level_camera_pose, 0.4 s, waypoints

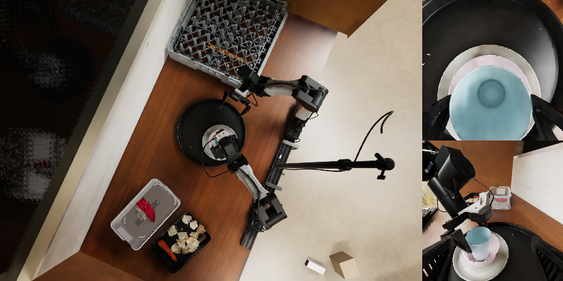R 86 1310 258, -58 6 -81, -81 2 58, 94. L 53 1424 127, -28 84 47, 86 0 51, 93. Camera 1511, 0 100 9, 100 0 0
R521828314442506419419502558094 L513856282472584547586500551093

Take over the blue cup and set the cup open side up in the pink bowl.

R521828314442506418418502558094 L506836276465580549581500558094
